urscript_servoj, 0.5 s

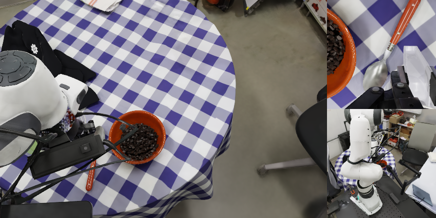R joints -43 20 0 -149 -2 169 -58, 314 -282 156, -1 1 -100, -31 95 1, 24. Camera 81 -487 822, 44 -2 -90, -6 -100 0
servoj([-0.7465, 0.3575, 0.0033, -2.6053, -0.0397, 2.9580, -1.0046])
rq_move(185)

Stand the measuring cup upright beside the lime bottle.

servoj([-0.6628, 0.4793, -0.0193, -2.6757, -0.0619, 3.1589, -0.9544])
rq_move(254)
